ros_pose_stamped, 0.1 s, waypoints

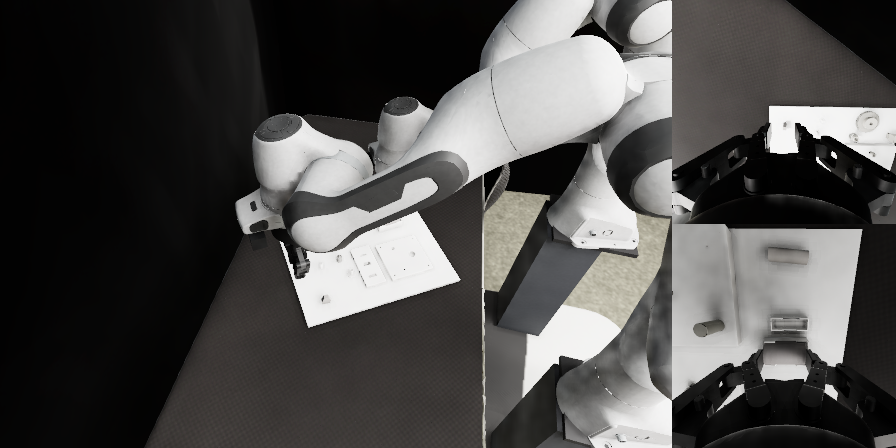R 486 -102 46, -1 1 -100, -82 -57 0, 55. L 621 207 186, -1 0 -100, 58 -81 -1, 32. Camera 407 676 890, 18 -63 -75, -96 -27 0
right_pose: {position: {x: 0.4860, y: -0.1023, z: 0.0456}, orientation: {x: -0.887, y: 0.462, z: 0.004, w: 0.001}}
right_gripper: {position: 0.0545}
left_pose: {position: {x: 0.6212, y: 0.2074, z: 0.1863}, orientation: {x: -0.953, y: -0.304, z: 0.005, w: 0.004}}
left_gripper: {position: 0.0324}

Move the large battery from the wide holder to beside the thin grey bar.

right_pose: {position: {x: 0.4873, y: -0.1071, z: 0.0706}, orientation: {x: -0.886, y: 0.464, z: 0.000, w: 0.005}}
right_gripper: {position: 0.0147}
left_pose: {position: {x: 0.6209, y: 0.2076, z: 0.1867}, orientation: {x: -0.955, y: -0.298, z: 0.003, w: 0.002}}
left_gripper: {position: 0.0322}
